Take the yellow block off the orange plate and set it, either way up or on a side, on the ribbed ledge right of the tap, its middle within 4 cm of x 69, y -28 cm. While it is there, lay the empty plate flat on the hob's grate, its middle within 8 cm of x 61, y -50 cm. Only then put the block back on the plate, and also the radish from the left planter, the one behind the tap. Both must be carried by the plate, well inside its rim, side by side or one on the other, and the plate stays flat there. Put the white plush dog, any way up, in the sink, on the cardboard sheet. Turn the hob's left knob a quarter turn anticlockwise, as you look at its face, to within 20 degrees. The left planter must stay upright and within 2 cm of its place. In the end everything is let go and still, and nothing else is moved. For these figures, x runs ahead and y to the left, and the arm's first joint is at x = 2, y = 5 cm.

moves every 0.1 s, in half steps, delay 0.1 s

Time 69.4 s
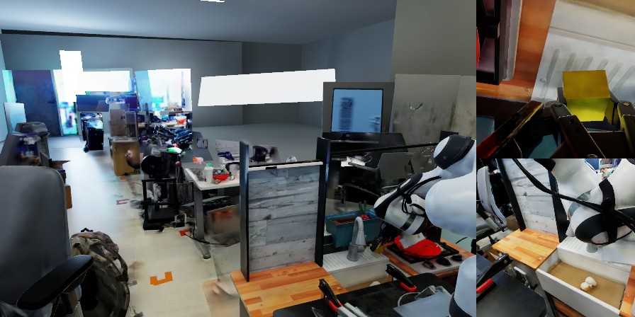C513 R658673562476588540416501446040e663545448

R615390447493554500490
R636428449493568500490
R646460455493576500490
R636482465496574501490
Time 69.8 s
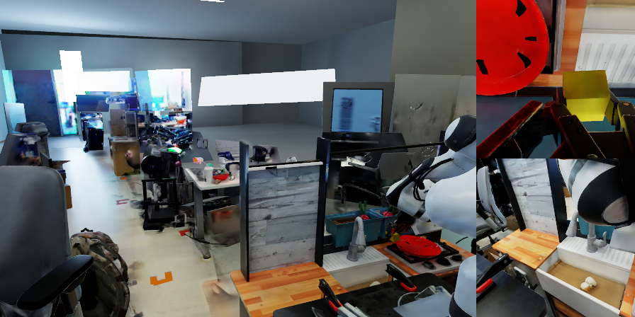C513 R676658559486588545405501469040e666532444

R625494477497570500490
R602508490497556500490
R587516500499544498490
R567526513500530500490
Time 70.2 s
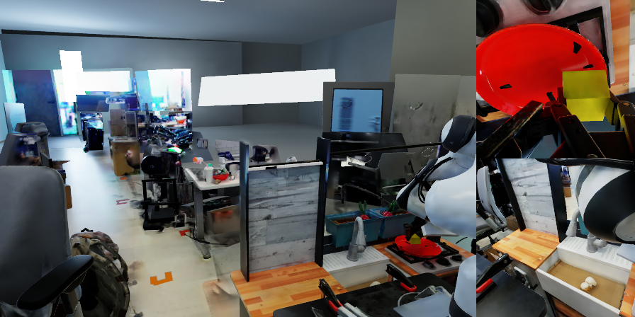C513 R694659553500589545400500501040e664531444

R554538520502522499490
R541546522502514499490
R534550522502510499490
R524544522502506499490
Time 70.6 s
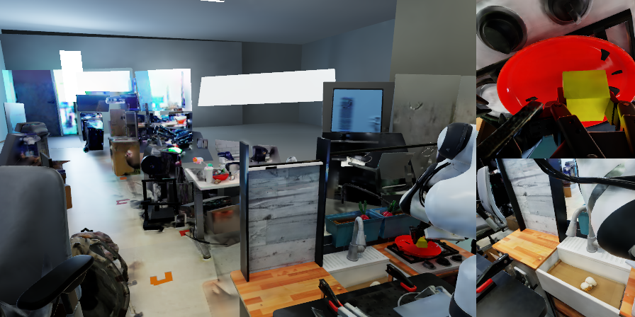C513 R702665553505590544401500511040e664536446

R518538524
R514530522
R510526520
R509522518
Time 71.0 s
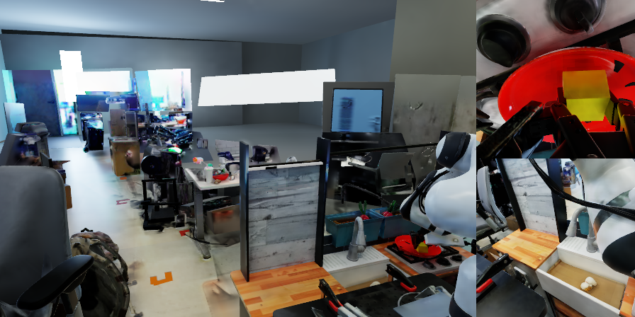C513 R703671554505590544401499513040e664542447

R507520517
R508512514
R508506514
R508500514
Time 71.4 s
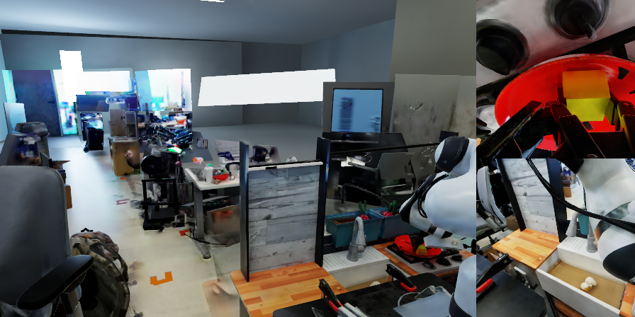C513 R703673554505589544401499513040e664545447

R507500512
R506500511
R506500511
R504502509
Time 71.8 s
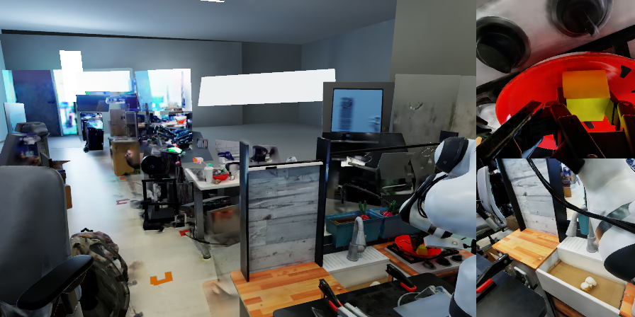C513 R704673555506589545401500513040e664545448

R502502506
R501500504500500500517
R500498500500498500517
R500498497498498501517
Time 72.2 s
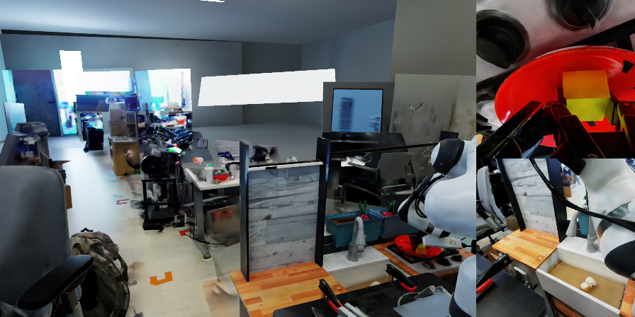C513 R704673556507589545401501514046e662546449

R502498496498498501511
R499500496
R499500496
R498500494
